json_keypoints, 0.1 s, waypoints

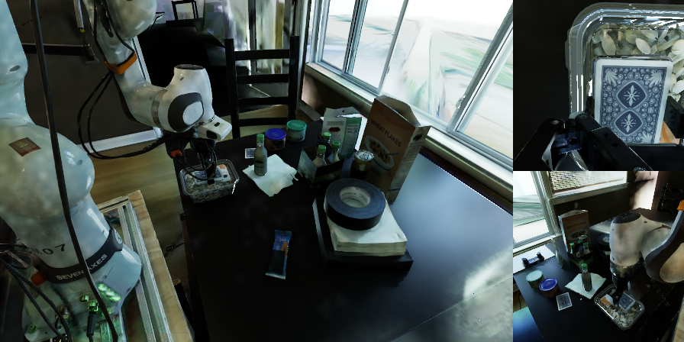R 326 204 84, -1 -2 -100, 15 99 -2, 66. Camera 152 -407 626, 38 66 -65, 86 -51 -1
{"arm": {"points": [327.5, 206.1, 204.1, 319.4, 161.8, 84.8, 332.2, 246.6, 83.3]}}

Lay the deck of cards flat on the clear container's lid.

{"arm": {"points": [330.9, 212.2, 198.0, 327.5, 188.9, 78.1, 334.3, 234.5, 77.9]}}
